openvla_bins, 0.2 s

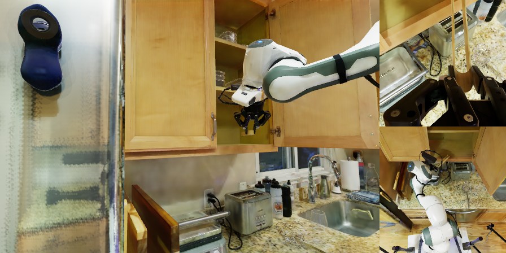R 247 16 765, 12 76 64, 99 -4 -15, 25. Camera 545, -1 -100 7

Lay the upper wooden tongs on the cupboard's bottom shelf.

133 130 149 127 128 129 0
